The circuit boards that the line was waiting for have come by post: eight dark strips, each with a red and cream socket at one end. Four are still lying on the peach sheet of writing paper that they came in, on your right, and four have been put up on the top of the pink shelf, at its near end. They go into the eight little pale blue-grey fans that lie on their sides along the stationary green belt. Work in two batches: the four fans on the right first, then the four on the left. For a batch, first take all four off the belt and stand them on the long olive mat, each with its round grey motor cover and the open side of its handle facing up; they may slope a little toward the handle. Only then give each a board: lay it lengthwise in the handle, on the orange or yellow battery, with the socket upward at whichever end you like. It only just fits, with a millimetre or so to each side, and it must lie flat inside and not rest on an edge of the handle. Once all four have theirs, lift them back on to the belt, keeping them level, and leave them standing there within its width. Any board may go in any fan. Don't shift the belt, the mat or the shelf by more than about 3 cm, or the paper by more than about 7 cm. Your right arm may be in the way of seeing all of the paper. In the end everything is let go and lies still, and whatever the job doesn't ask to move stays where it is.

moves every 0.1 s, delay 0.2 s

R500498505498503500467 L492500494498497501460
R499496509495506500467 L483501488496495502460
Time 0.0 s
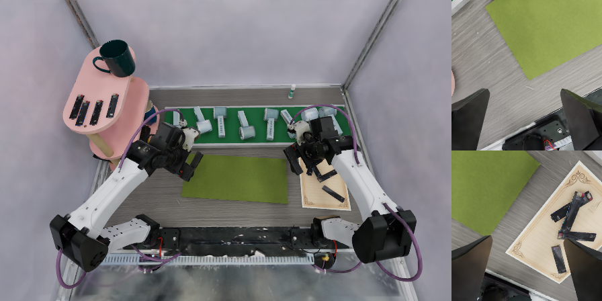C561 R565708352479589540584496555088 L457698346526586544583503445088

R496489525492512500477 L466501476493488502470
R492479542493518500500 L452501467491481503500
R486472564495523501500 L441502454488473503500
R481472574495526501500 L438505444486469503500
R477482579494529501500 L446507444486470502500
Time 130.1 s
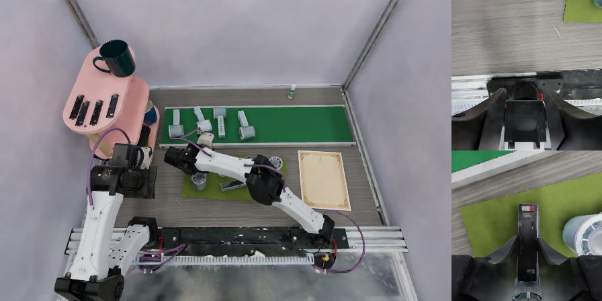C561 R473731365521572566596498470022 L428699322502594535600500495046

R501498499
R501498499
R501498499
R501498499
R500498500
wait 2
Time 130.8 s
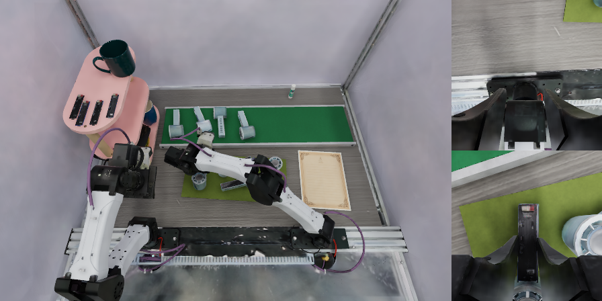C561 R473731365521573565596498471022 L428699322502594535600500495046

R499498500
R499498500
R498498500
R499498500
R499498501
R499498501
R499498501
R498498500
R499498500
R500498500500501500490
R502498500500502499490
R501498500
R500500501501502500490
R500504502
R500507502
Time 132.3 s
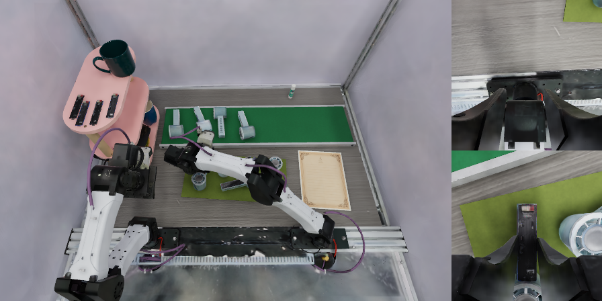C561 R474729365522573565596497471022 L428699322502594535600500495046

R500507502
R500507502
R499507501
R499507501
R499507501
R500507502
R501507502
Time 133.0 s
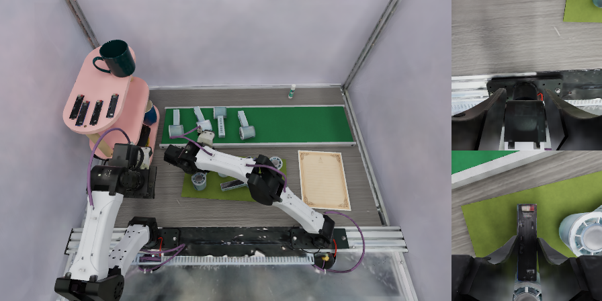C561 R474728365522573565595498470022 L428699322502594535600500495046

R501508501
R501507501
R501506501
R501502501
R501499501
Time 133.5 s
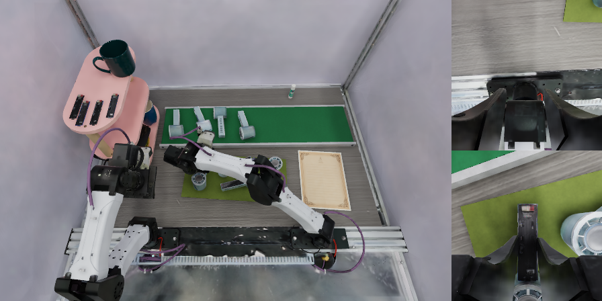C561 R473729365522573564595498469022 L428699322502594535600500495046

R501498501
R501498501
R501498501
R501498501
R501498501
hold
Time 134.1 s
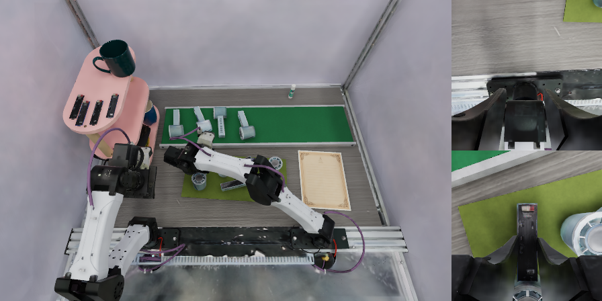C561 R474730365523573564595497469022 L428699322502594535600500495046

hold
R500499500
R499499499
hold
hold
hold
hold
R499499499500499500490
R498499499
R499499499
hold
hold
R499499499
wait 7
R499500499500499501514
R499500499500499501512
R500499499500499501510
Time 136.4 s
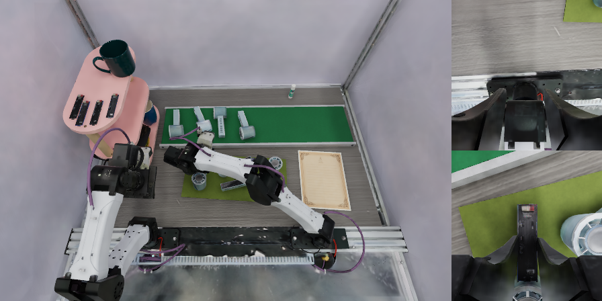C561 R473730365523573565595497470023 L428699322502594535600500495046

R499495500
R498494500
R499494500
hold
hold
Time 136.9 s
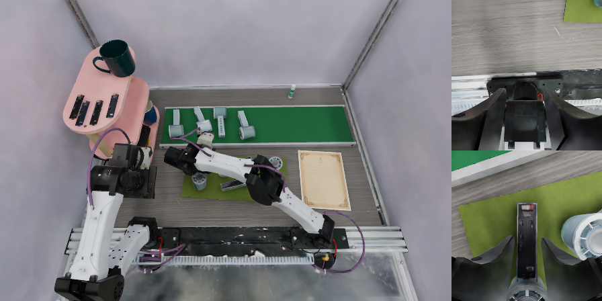C561 R473730365522572565596498470034 L428699322502594535600500495046

R501503499
R501503499
R500503499
R500503499
R500502500
R500502500
R500502500
R500502500
R500502500
hold
R500502500
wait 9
R500499506504500499516
R500496512507500499516
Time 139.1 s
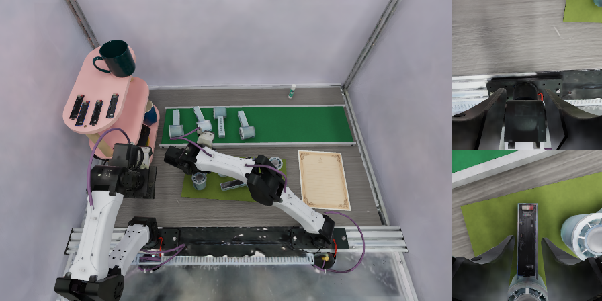C561 R473729365521572565596498471034 L428699322502594535600500495046

R502497518510501498512
R505498523513501496500
R507504521512501496500
R507509518510501496500
R506514513507501497500
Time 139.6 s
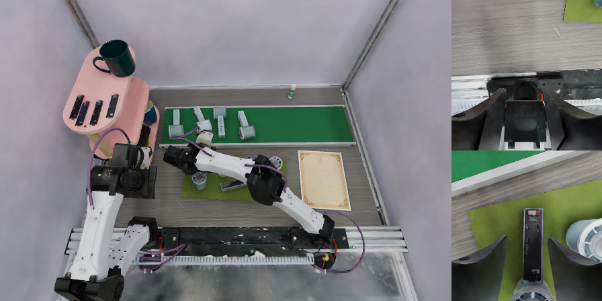C561 R472729367520569569596500472049 L428699322502594535600500495046

R505515512506502498500
R506515510505502497500
R508514509504502496500
R509511509504502496500
R509511508504502496500
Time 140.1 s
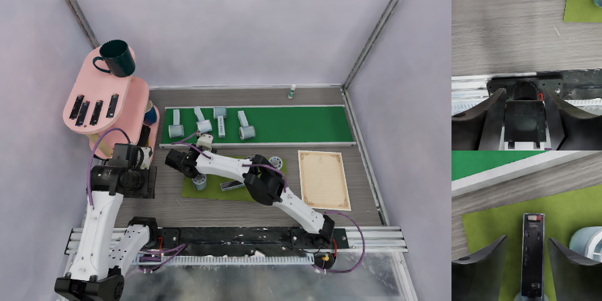C561 R473734369521567572596500472049 L428699322502594535600500495046

R509510508503502496500
R509507508504502496500
R508506508504502496500
R509506508504502496500
R508505507503502496500
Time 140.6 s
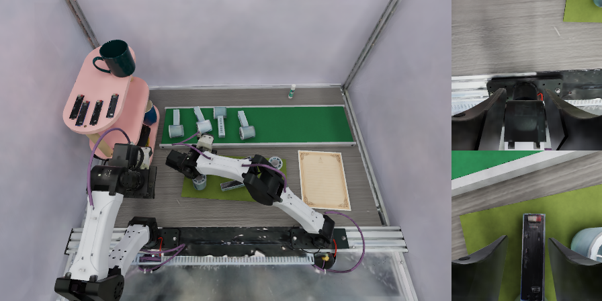C561 R473735369521566572596500472049 L428699322502594535600500495046

R506505505502501497500
R503504502
hold
hold
R499499499
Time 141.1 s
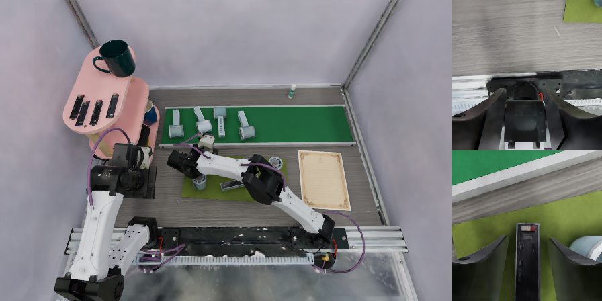C561 R475737371524563574596498471049 L428699322502594535600500495046

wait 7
R499498499
R499498499
R499498500
hold
hold
R499498499
R499498499499500501466
R499498500499500501466
R499499500499500501476
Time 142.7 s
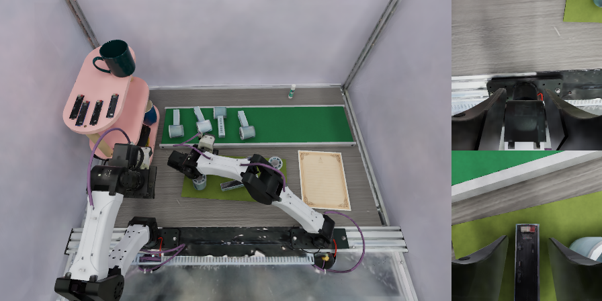C561 R475737371524563574596497471044 L428699322502594535600500495046

R499499499499500501487
R498498499499500501487
R499499499500500501487
R501493498499500499490
R504488497498500498490
R503473498499500499490
R499458500500499501490
R498443507502496505490
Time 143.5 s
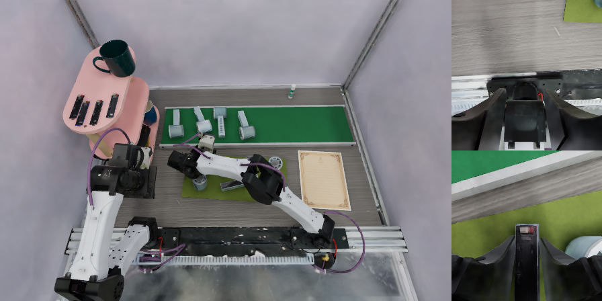C561 R476737371525563573596496471029 L428699322502594535600500495046

R501433514503493508490
R515432525503489508490
R528435538503486508490
R544449548503484505490
R551462554502482503490
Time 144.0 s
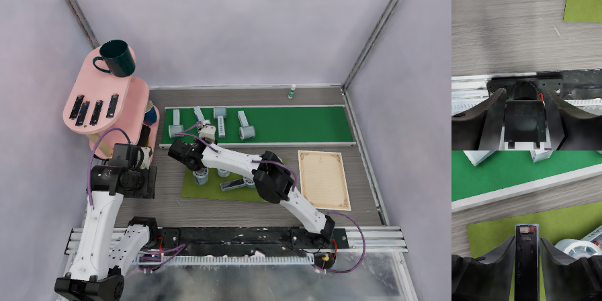C561 R477723372520565574597498476029 L428699322502594535600500495046

R553470554502480501490
R550472554502477501490
R547469554503476502490
R545466554504475503490
R545464555505475504490
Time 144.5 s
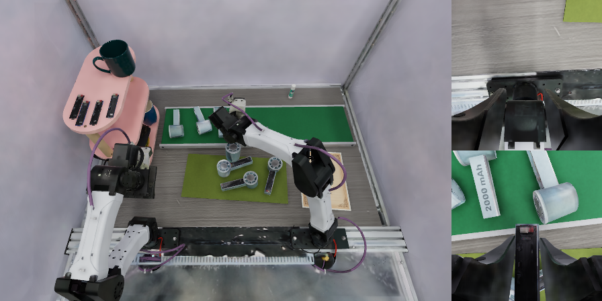C561 R504711390511568573599496489029 L428699322502594535600500495046

R546464555505476504490
R544469556507479504490
R540469558509481504490
R526479560513485505490
R516495561514488504490
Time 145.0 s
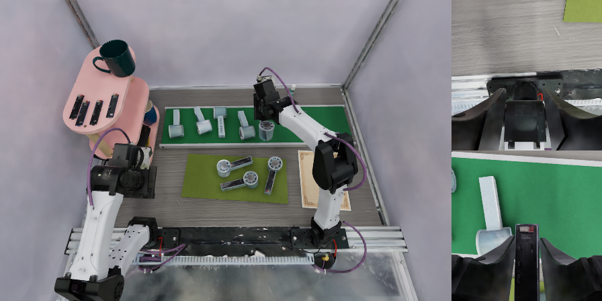C561 R534705410496571570600497508029 L428699322502594535600500495046

R501526552510490503490
R493545545507492502490
R489545539508494503490
R490540534509496503490
R492531526509497504490
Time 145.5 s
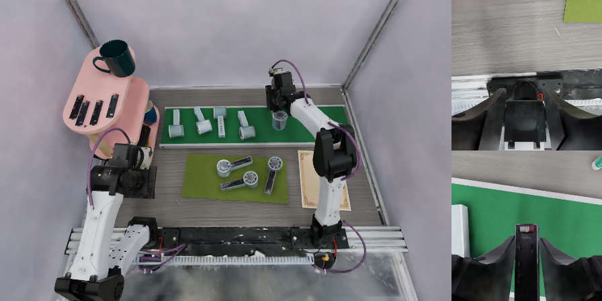C561 R544713425490569572599498516029 L428699322502594535600500495046

R493525522508497503490
R494519517507498503490
R495514515507498503490
R495510512506498503490
R495508510506498503490
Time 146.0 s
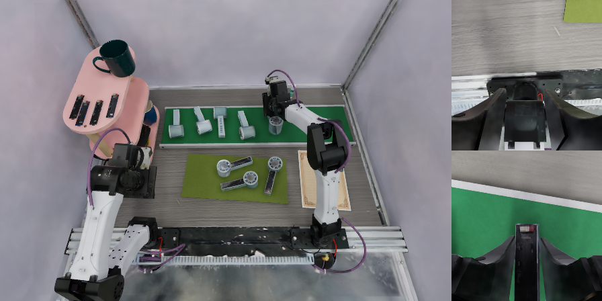C561 R543726429488568572598498518029 L428699322502594535600500495046

R496505510505498503490
R496503510505498502490
R496502510505498502490
R496501510505499502490
R496501510505499502490
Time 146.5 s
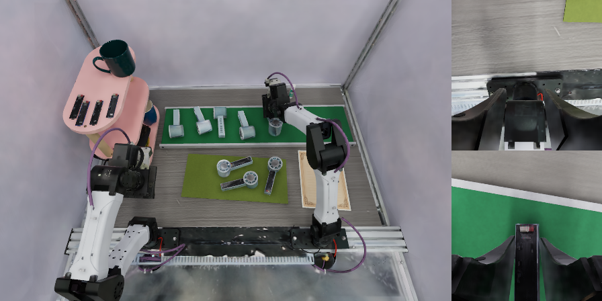C561 R543728429488568572598498518029 L428699322502594535600500495046

R496502510505499502490
R496502509504499502490
R497501507504499502490
R498498505503499502490
R499496504
R499495503
